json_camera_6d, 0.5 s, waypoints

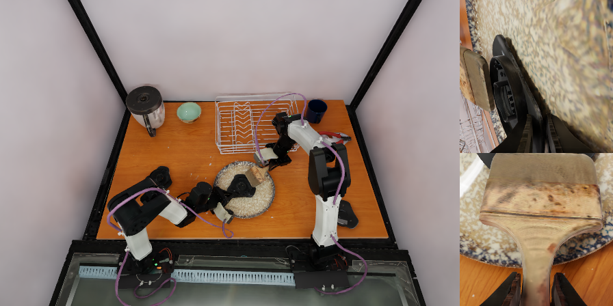R 163 55 1026, -30 66 69, -43 -74 51, 18. L 2 172 1015, 73 -12 67, -41 70 58, 9. Camera 967, -2 -54 -84
{"right": {"position": [0.163, 0.055, 1.026], "rotation": [-0.849, 0.147, -0.508, -0.435, -0.741, 0.512], "gripper": 0.018}, "left": {"position": [0.002, 0.172, 1.015], "rotation": [0.543, 0.702, -0.461, -0.414, 0.701, 0.580], "gripper": 0.009}}

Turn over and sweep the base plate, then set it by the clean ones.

{"right": {"position": [0.216, 0.019, 1.009], "rotation": [-0.904, 0.047, -0.424, -0.296, -0.786, 0.543], "gripper": 0.000}, "left": {"position": [0.002, 0.169, 1.014], "rotation": [0.549, 0.701, -0.455, -0.401, 0.699, 0.592], "gripper": 0.006}}
